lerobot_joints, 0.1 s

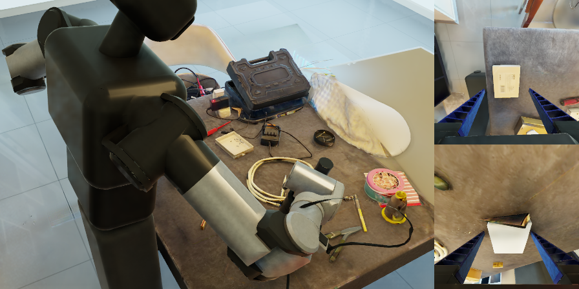R joints -32 -51 41 -95 -69 79 -2, 276 -214 13, -13 17 -98, -79 -62 0, 103. L joints 29 48 19 -130 50 93 -9, 141 423 83, 0 10 -99, 100 0 0, 102. Camera -250 -803 1019, 40 66 -63, 86 -52 0
{"right_j1.pos": -32.4, "right_j2.pos": -51.4, "right_j3.pos": 41.4, "right_j4.pos": -94.7, "right_j5.pos": -68.7, "right_j6.pos": 79.1, "right_j7.pos": -2.4, "right_grip.pos": 100, "left_j1.pos": 28.9, "left_j2.pos": 47.7, "left_j3.pos": 19.1, "left_j4.pos": -129.8, "left_j5.pos": 49.7, "left_j6.pos": 93.4, "left_j7.pos": -9.4, "left_grip.pos": 99}

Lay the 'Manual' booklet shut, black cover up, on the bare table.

{"right_j1.pos": -32.5, "right_j2.pos": -51.3, "right_j3.pos": 41.3, "right_j4.pos": -94.5, "right_j5.pos": -68.7, "right_j6.pos": 79.3, "right_j7.pos": -2.6, "right_grip.pos": 96, "left_j1.pos": 28.9, "left_j2.pos": 47.7, "left_j3.pos": 19.1, "left_j4.pos": -129.8, "left_j5.pos": 49.7, "left_j6.pos": 93.4, "left_j7.pos": -9.4, "left_grip.pos": 100}
